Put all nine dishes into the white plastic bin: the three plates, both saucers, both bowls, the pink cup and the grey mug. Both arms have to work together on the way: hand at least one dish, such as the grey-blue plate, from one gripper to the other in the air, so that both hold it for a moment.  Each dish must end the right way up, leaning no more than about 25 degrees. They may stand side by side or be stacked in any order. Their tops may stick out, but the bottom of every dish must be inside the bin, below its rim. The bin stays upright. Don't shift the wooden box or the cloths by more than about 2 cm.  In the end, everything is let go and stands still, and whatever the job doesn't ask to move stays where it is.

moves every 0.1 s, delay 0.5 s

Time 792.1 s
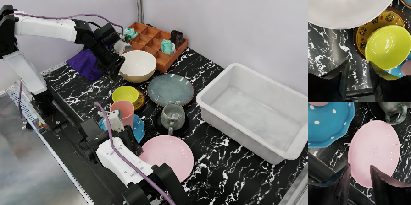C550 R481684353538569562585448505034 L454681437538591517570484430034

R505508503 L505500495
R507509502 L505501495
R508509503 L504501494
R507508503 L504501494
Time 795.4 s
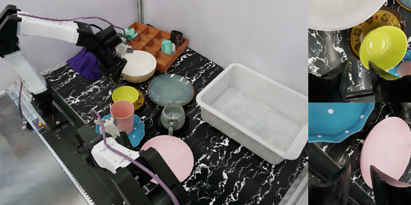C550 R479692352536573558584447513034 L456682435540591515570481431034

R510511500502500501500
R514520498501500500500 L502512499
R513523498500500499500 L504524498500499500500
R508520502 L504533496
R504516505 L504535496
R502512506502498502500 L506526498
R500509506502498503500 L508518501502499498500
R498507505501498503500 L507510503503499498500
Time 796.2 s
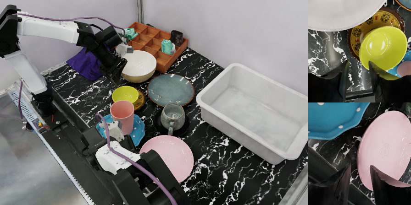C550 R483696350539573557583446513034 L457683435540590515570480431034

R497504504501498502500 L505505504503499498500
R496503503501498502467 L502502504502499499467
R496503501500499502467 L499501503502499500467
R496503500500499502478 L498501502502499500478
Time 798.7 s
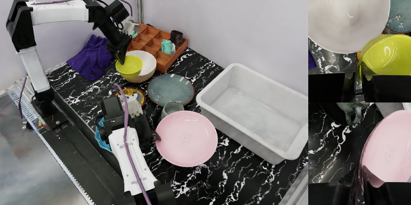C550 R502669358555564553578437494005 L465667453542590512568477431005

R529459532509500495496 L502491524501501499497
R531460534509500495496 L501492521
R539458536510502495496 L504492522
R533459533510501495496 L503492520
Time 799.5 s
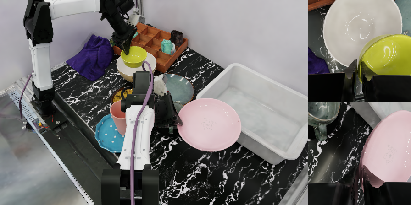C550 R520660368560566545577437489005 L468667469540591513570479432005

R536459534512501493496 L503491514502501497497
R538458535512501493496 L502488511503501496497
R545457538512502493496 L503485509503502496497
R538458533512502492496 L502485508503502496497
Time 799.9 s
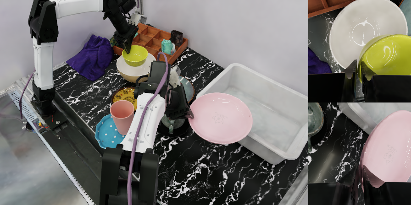C550 R530658373561567542577438487005 L469670472538592513570480432005

R539462531511501493496 L503485508503502496497
R540464530509501493496 L502486507503501496497
R545465531508502494496 L502486507503501496497
R549467530508503494496 L502486507503501496497
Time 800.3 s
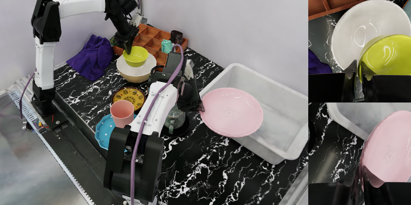C550 R539656379561568539578439485005 L469671474537592512571480432005

R548470529508503494496 L502486507503501496497
R547470529508503494496 L502486507503501496497
R537467525509502493496 L502486507503501496497
R536471524510503494496 L502486507503501496497
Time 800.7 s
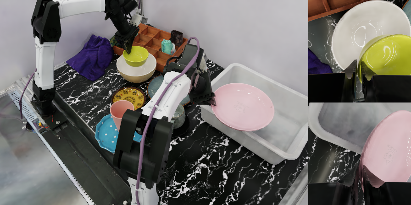C550 R550656385562569537578440481005 L469671474537592512571480432005

R537475523511504495496 L502488506502501496497
R544478527512506496496 L501491503501501497497
R537477523512506495496 L501493500
R534485520511507497496 L502493499
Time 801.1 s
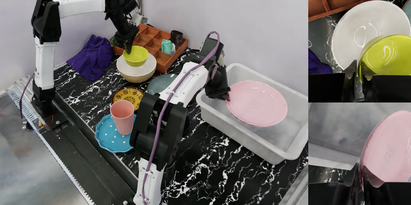C550 R563657391562571533579442478005 L469671474538592513570481432005

R530489517511507498496 L502493499
R533490520513507498496 L502493499
R535492521514507496496 L501493499
R532490520515507495496 L501494499
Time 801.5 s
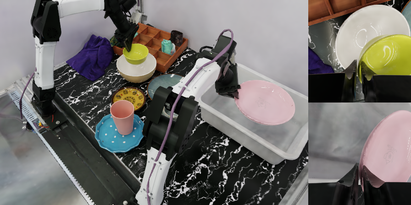C550 R572660396561573531579445474005 L469670476539591514570481431005

R529484522516506493496 L501494499
R527474525517505491496 L501494500
R526468526517504490496 L501494500
R525466525516504489496 L501494500
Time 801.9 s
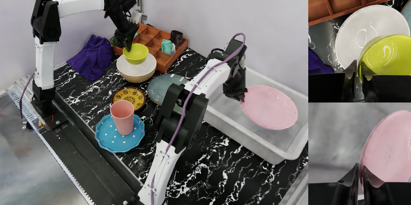C550 R579668398558576528581450469005 L469669476539591514570480431005

R523466522515503489496 L501494500
R522468520514503490496 L500495499
R521469519513503490496 L500495499
R521470518513503490496 L500496499
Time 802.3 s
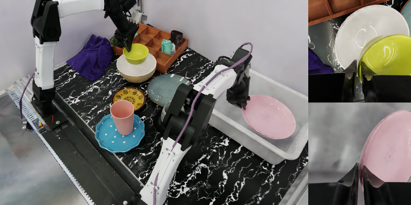C550 R583678398555580525581455464005 L469669476539591514570480431005

R521469519513502490496 L500495500
R520466519513502489496 L500495500
R519464519513502489496 L500495500
R518462518513502489496 L500496499
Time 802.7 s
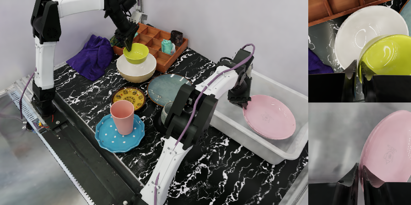C550 R585679400555579526581456461005 L470669476540591514570480431005

R517462518512501489496 L500496499
R517462517512501489496 L499496499
R517462517512501489496 L499496499
R517462517512501489496 L499496500
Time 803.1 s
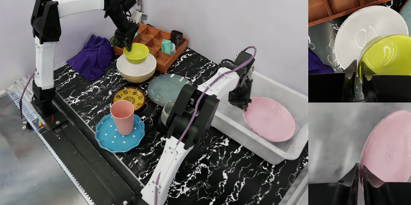C550 R586682400555580525581457460005 L470669476540591514569480431005

R517462517512501489496 L499496500
R517462517511501489496 L499496499
R516463516511501489496 L500496499
R515464515510501490496 L500496499
R515466513510501490496 L500496499
R514467513509501491496 L500496499
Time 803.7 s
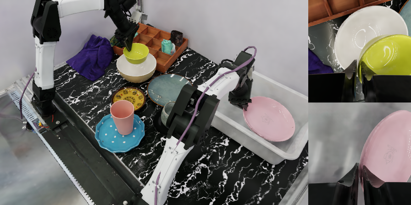C550 R586682400555579526581458459005 L470669476540591514569480431005

R514467513509501491496 L500496499
R514467513509501491496 L500496499
R513468512509501491496 L500496499
R513469512509501491496 L500496499
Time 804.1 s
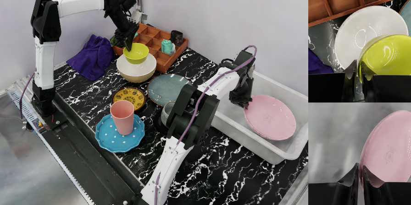C550 R587681401556578527580457458005 L470669476540591514569480431005

R512471511508501492496 L499496499
R511472509507501492496 L500497499
R510473509507501492496 L499498500
R510474508507501493496
R510475508506501493496
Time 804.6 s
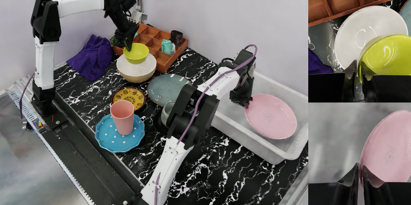C550 R587680402557577528580457458005 L470669476540591513569480431005

R509475508506501493496
R510475507506501493496
R509476507506501493496
R509476507506501493496
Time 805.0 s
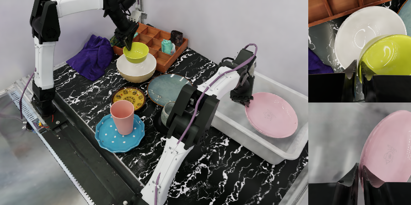C550 R588679403557576529579457457005 L470668476541590514569479431005

R507490508506500494496
R506504510505500496496
R504519510505499497496 L499515499
R502532509504499498496 L499529499499500501497
R501529508503499498496 L499530499
R497528511503498500496 L498539500499499503497
R494523514504498500496 L500543503501499503497
R493515516505497499496 L500544505501499503497
R491518514504498500496 L501547501501500504497
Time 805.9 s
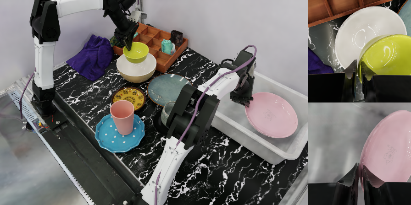C550 R588681403558575530579457457005 L470668476541590514569479431005

R490521512503498501496 L505548499501501504497
R490523511502498501496 L503550499501501505497
R487525509501498502496 L500552499500500506497
R485529508501497504496 L497548497499500506497
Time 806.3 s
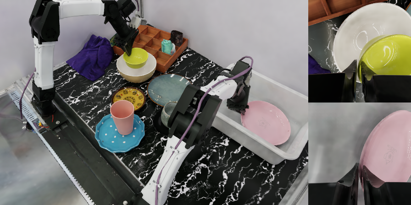C550 R587692403555578529581459458005 L469676475540591513569479431005

R483532506500497505496 L497542497499500506497
R482533505499497506496 L496538496500500506497
R481534504499497507496 L496536496500500507497
R482532503499497507496 L495532496499500507497
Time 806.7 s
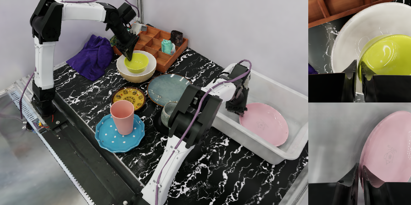C550 R587695404556577530580459457005 L469684476541590514569480431005

R482531502499497508496 L495529495499500507497
R481530502499497508518 L496526494499501506514
R480529503499497508518 L496524494499501506512
R480529502499497508516 L495524494499501506511
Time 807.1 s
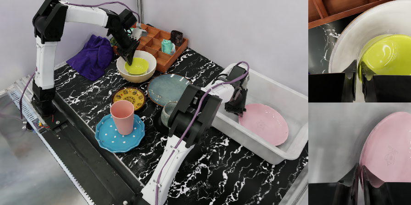C550 R587697404557576531580458457005 L469690476540591514570480431005

R483524501499498507500 L494525492498501507500
R483524501499498507500 L493525492498501507500
R482523501498498507500 L493525491498501507500
R482524501498498507500 L493525491498501507500
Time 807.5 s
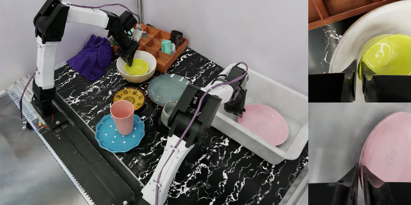C550 R587698405557576531580458457013 L469692477540591515570481431010

R481503500498499506500 L489505495498500507500
R481481500498500504500 L485486499499499506500
R472466501500501504500 L484467499497500505500
R465451504502501504500 L486450499497501503500
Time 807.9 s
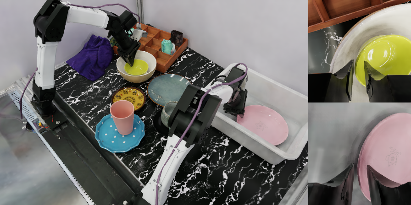C550 R586699405557576531580458457022 L469692477540590516570481431016

R449444501506502505500 L470448498503499502500
R438445496508503507500 L451458495509497502500
R437456490508504508508 L438477487509496504514
R439472485505504509508 L436491487508496506514
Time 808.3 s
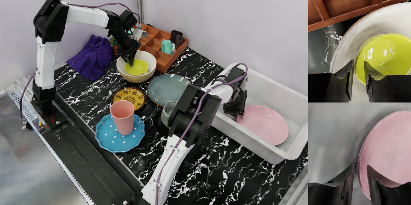C550 R586699405556577530580458458022 L469690477539591515570481431016

R444486484504505510506 L444499491508496506511
R456501485501504510500 L460510495505498507500
R455501484501504509500 L462511494504498506500
R453496484502503508500 L463507494505498504500
